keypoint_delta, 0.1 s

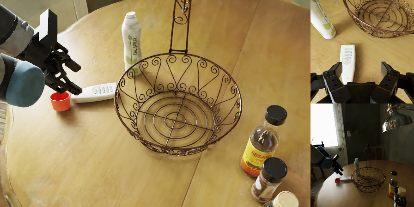R -194 551 547, 56 82 11, 20 0 -98, 73. Camera 675, 0 76 65, 100 0 0

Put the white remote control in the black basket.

R485558539511487508519487510
